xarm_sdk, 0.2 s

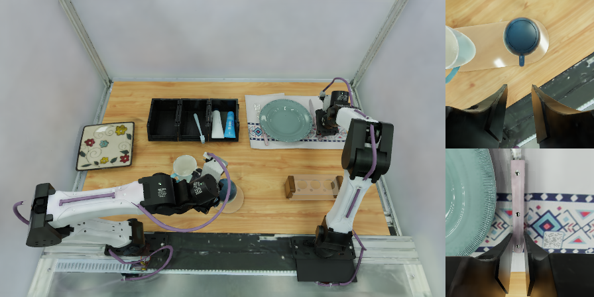R 449 -372 19, 47 0 -88, 1 -100 0, 14. L 117 68 170, 53 -37 -76, -56 -83 1, 35. Camera -172 10 947, 51 2 -86, 2 -100 -1
right.set_servo_cartesian([449.4, -371.7, 18.9, 179.8, -27.8, 0.8])
right.set_gripper_position(140)
left.set_servo_cartesian([116.8, 67.8, 169.5, 179.5, -40.4, -34.0])
left.set_gripper_position(352)

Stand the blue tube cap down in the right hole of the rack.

right.set_servo_cartesian([451.3, -372.5, 19.3, 179.8, -27.8, -1.7])
right.set_gripper_position(0)
left.set_servo_cartesian([116.3, 69.0, 167.5, 180.0, -40.0, -34.7])
left.set_gripper_position(353)
